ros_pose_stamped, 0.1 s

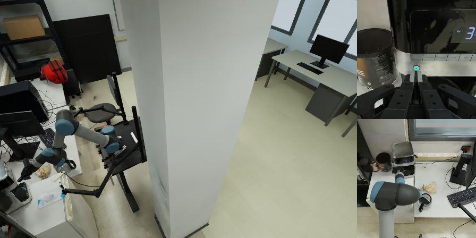R 723 95 380, 88 14 -45, 15 -99 0, 1. Camera 105 1412 1740, -38 -64 -67, -86 52 0
pose: {position: {x: 0.7234, y: 0.0948, z: 0.3803}, orientation: {x: -0.849, y: -0.066, z: -0.522, w: 0.041}}
gripper: {position: 0.0011}

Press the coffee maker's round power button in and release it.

pose: {position: {x: 0.7265, y: 0.0949, z: 0.3792}, orientation: {x: -0.849, y: -0.065, z: -0.522, w: 0.041}}
gripper: {position: 0.0004}
